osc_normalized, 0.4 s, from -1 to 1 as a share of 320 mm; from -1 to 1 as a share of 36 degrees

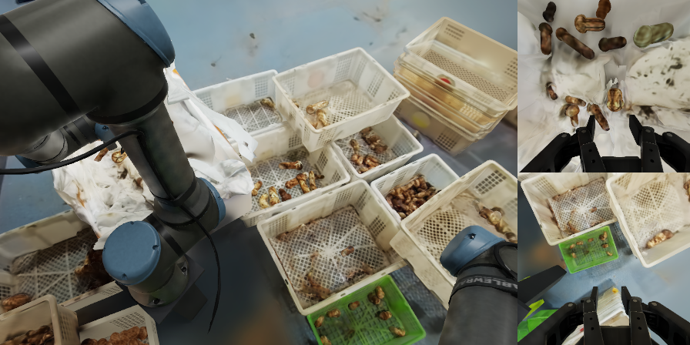R 341 -411 572, 0 0 -100, 66 -75 0, 40. L 196 648 478, 5 21 -98, -29 -93 -21, 55. Camera 0 -84 1250, 42 31 -85, 59 -80 0

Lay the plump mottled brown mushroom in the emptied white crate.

[0.000, 0.000, 0.000, 0.000, 0.000, 0.000, 0.09, 0.001, -0.009, -0.094, 0.000, 0.000, 0.000, -0.26]
